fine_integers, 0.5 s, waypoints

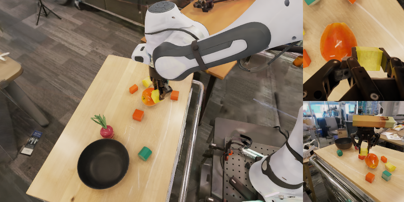R 480 -143 104, -2 2 -100, -67 74 3, 39. Camera 384 329 722, 15 -57 -81, -97 -26 0
48008,-14264,10445,11301,-29205,-412,3934

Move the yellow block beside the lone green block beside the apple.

42211,-14397,6344,11978,-29050,-28,29
